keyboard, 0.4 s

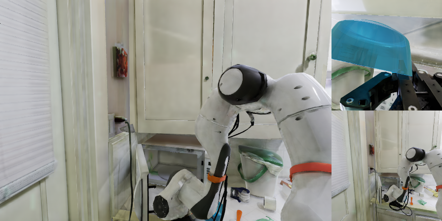R 174 524 802, 55 43 72, -83 21 52, 9. Camera 568, 0 11 99, 100 -1 0

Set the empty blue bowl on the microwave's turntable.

> a18 r45 w6 q3 x8
